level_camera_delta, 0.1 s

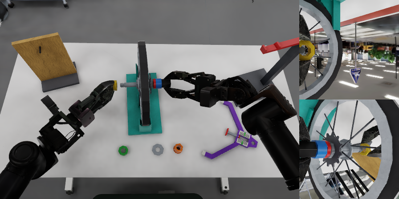R 77 699 390, -82 45 35, -5 -66 75, 28. L -108 699 378, 66 2 75, 1 -100 1, 33. Camera 861, 2 90 42, 100 -3 0

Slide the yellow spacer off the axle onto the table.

R500500500500500500472 L476524477503505535467
